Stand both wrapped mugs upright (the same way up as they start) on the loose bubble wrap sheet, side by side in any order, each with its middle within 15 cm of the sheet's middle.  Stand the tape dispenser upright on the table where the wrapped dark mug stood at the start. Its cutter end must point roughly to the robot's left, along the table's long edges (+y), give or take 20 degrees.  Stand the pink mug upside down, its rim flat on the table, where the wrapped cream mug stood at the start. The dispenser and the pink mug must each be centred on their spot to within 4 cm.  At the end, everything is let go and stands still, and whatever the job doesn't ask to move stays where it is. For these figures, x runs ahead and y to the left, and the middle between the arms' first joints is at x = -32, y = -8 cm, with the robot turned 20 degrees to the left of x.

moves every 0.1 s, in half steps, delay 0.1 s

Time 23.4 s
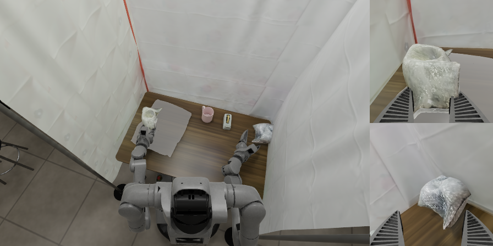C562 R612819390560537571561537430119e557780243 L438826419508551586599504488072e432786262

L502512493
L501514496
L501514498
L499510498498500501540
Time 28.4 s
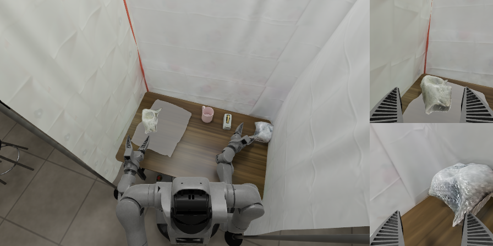C562 R608826407562537569558537427119e545786263 L429795387508519598599488494119e442761220

R486462487501500498500
R503450466503498495500
R527468455504496493500
R538486458504496493500e509488450
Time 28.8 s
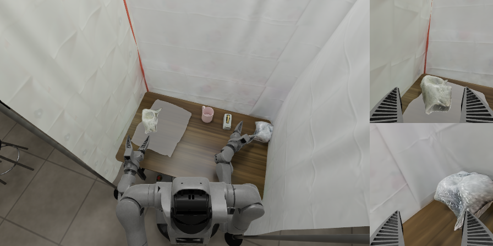C562 R606819406562535570559538428119e544785261 L429795387508519598599488494119e442761220

R542494463505496495500e508488460
R531494470
R526496476501498498500
R515498487
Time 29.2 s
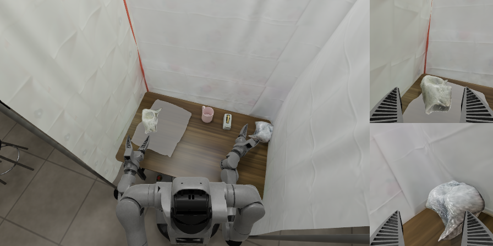C562 R614816399562531572562537431119e547783253 L429795387508519598599488494119e442761220

R512500490501498498500
R514496490
R515498487501500498500
R511498488
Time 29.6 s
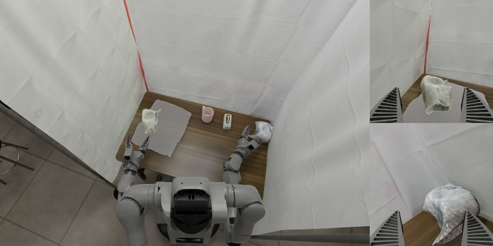C562 R616816398562529573563537432119e549783251 L429795387508519598599488494119e442761220

R512498490501498498500
R512498490
R512498490
R508498492
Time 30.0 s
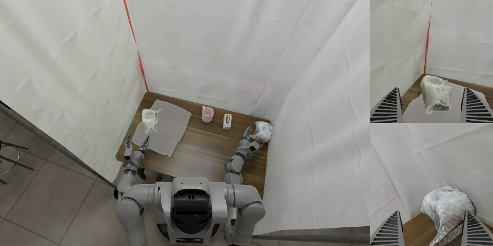C562 R619815396561528574564536433119e550782249 L429795387508519598599488494119e442761220

R505500495
hold
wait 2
R515500487497502503500
R526500476489504505500
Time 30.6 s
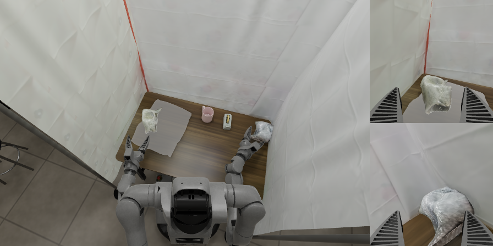C562 R620815395561528574564537433119e550782248 L429795387508519598599488494119e442761220

R535518484484504509500
R537532500482504511500
R523520508490504507500
R511514518495502504500
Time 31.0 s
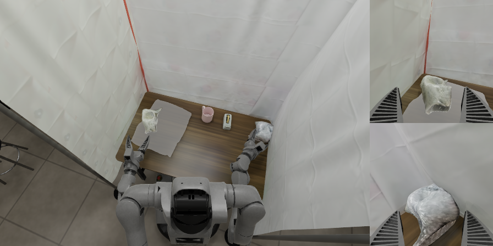C562 R627819392562539568560533427119e553783251 L429795387508519598599488494119e442761220

R514522519495502504500
R518526518495504504500e490512538
R500500500500500500500
R500500500
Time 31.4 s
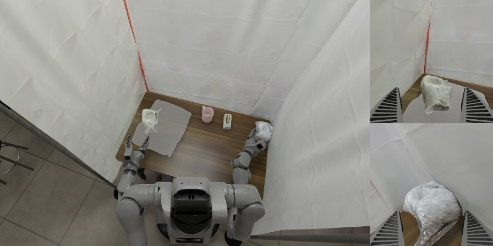C562 R628823395561543567558533426118e552785255 L429795387508519598599488494119e442761220

R495492491
R496496495
R498496494
hold
